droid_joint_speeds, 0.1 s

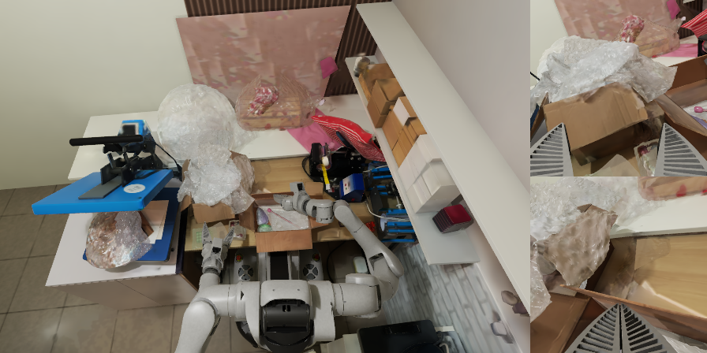R joints -64 -41 -24 -127 106 -54 -48, 531 12 171, 55 55 -62, 42 -83 -36, 0. L joints 159 19 -14 -167 -7 26 10, 363 270 194, 93 2 -37, -9 -96 -28, 118. Camera -152 34 1359, 56 2 -83, -1 -100 -3

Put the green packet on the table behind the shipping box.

[0.39, 0.07, -0.22, 0.25, 0.46, -0.23, -0.28, 0.89, 0.00, 0.00, 0.00, 0.00, 0.00, 0.00, 0.00, 0.01]
